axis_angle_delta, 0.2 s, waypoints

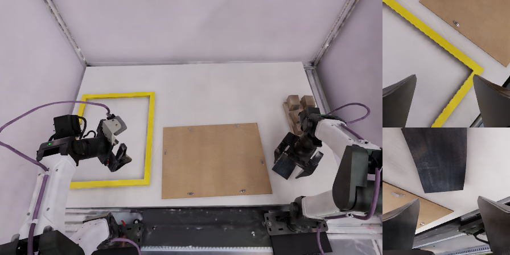R 185 -325 42, -4 2 -100, -71 -70 2, 84. L 248 256 158, 43 -62 -65, -81 -58 1, 82. Camera -98 30 856, 51 -1 -86, -7 -100 -3

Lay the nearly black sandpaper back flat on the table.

right position: -0.5 0.1 6.4; rotation: -0.07 0.80 0.60 0.9; gripper: 8.5
left position: 0.0 0.0 0.0; rotation: -0.10 -0.95 -0.29 0.1; gripper: 8.3
